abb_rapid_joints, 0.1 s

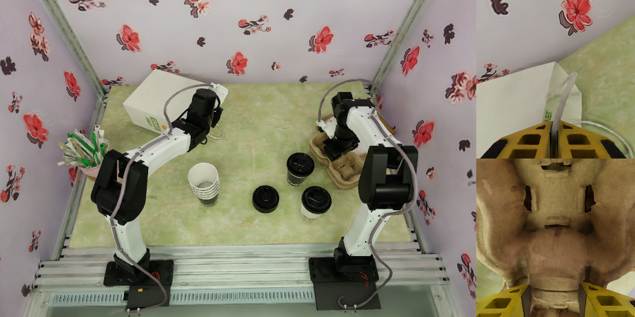R joints -1 107 84 -66 9 -28, 353 -335 101, 3 -15 -99, 45 -88 15, 34. L joints -29 106 77 0 -22 19, 506 101 201, 89 -5 -45, -28 -84 -46, 3. Camera -168 8 965, 51 0 -86, -2 -100 0
T_ROB_R: MoveAbsJ [-0.5,106.7,84.4,-65.7,8.9,-27.9], vmax, fine, tool0;
T_ROB_R: g_MoveTo 33.7;
T_ROB_L: MoveAbsJ [-29.5,106.2,77.4,0.5,-22.4,19.0], vmax, fine, tool0;
T_ROB_L: g_MoveTo 3.1;

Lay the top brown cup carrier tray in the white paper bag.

T_ROB_R: MoveAbsJ [-2.7,108.0,88.2,-71.0,2.9,-30.5], vmax, fine, tool0;
T_ROB_R: g_MoveTo 31.9;
T_ROB_L: g_MoveTo 0.0;
